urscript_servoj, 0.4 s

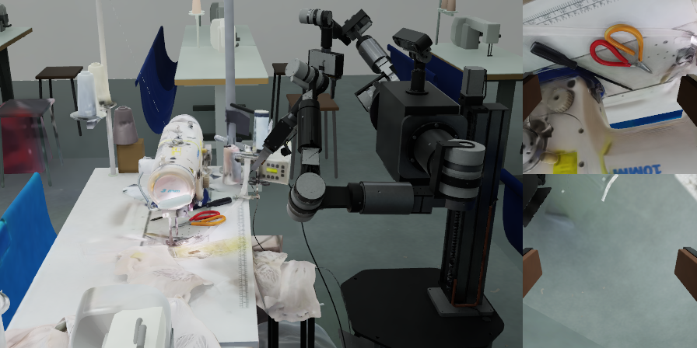R joints 54 30 -10 -115 131 112 19, 290 -504 210, 1 -2 -100, 66 -75 2, 74. L joints -3 87 -42 -94 125 -122 -49, 581 212 184, 57 -8 -82, 30 95 12, 74. Torso joints 372. Base. Head 16 36. Camera 668 1977 830, -5 -93 -36, -100 5 0
servoj([0.9471, 0.5176, -0.1704, -2.0153, 2.2836, 1.9548, 0.3353]) # right
rq_move(0) # right
servoj([-0.0610, 1.5199, -0.7382, -1.6338, 2.1755, -2.1281, -0.8588]) # left
rq_move(0) # left
set_torso([0.372])
set_base([0.000, 0.000, 0.0000])
set_head([0.2778, 0.6207])

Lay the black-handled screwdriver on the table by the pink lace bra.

servoj([-0.0417, 1.5712, -0.7533, -1.5974, 2.2319, -2.1300, -1.0381]) # left
set_base([0.000, 0.000, -0.0004])
set_head([0.2767, 0.6208])
